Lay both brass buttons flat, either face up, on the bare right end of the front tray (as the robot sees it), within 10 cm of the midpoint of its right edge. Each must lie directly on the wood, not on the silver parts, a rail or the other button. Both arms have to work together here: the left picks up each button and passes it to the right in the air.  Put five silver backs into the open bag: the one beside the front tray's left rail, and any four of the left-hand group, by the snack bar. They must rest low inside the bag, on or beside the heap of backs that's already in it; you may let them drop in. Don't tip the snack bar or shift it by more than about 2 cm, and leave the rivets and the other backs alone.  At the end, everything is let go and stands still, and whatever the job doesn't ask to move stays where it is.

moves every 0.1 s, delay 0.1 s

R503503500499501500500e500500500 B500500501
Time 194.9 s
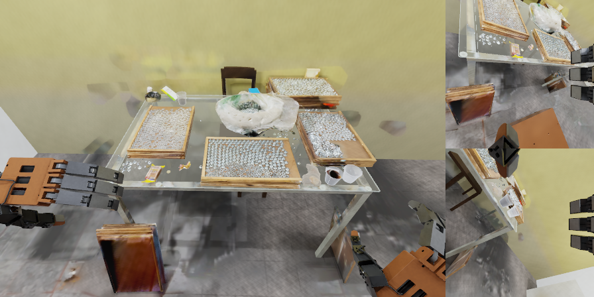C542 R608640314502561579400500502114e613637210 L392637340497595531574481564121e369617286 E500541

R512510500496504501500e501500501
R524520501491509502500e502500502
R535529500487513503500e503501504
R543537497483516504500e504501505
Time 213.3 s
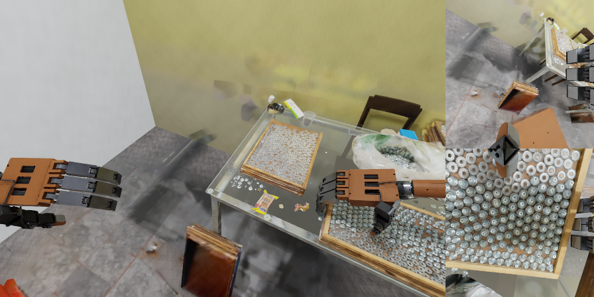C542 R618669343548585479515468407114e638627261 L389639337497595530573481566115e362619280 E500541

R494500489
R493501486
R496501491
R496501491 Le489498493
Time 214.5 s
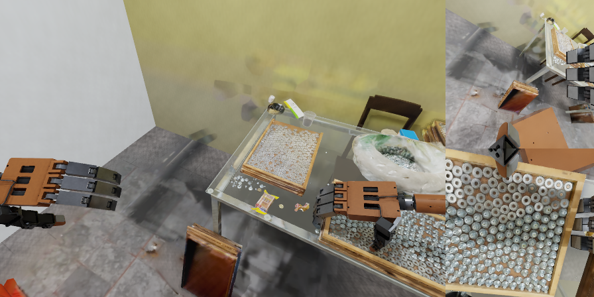C542 R611669331548585478515468407114e637631249 L389639337497595531573481566115e358618277 E500541

R494500489
R493501487
R496501491
R497498499
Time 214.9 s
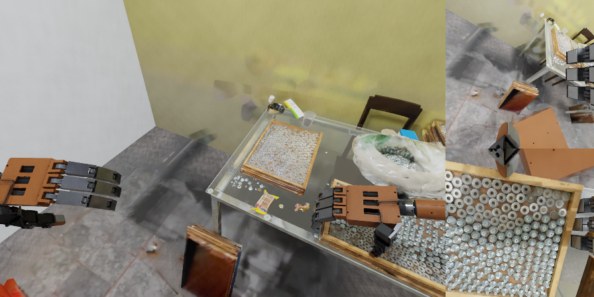C542 R609669326548585478515468407114e636632246 L389639337497595530573481566115e356617276 E500541

R497496505
R497492506
R496488506 Le494498496
R496487505 Le494498496
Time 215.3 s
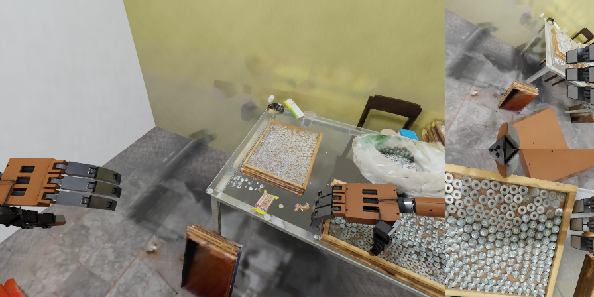C542 R608667328547585477515467407114e636632247 L389639337497595530573481566115e356617276 E500541

R497489504
R498489503
R498487502
R498486501
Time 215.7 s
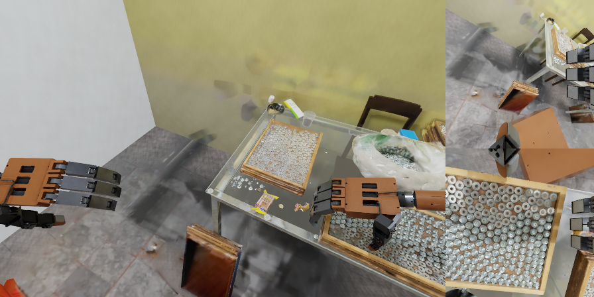C542 R606662329547585477515467407114e636631250 L389639337497595531573481566115e355617275 E500541

R498486501
R498487502
R499489502
R499490501
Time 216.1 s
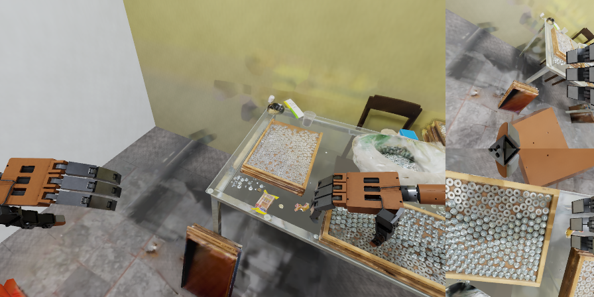C542 R605656330547585477515467407114e637630252 L389639337497595530573481566115e354617275 E500541

R499493500 Le495498497
R499494500 Le495498497
R499493499
R499493499
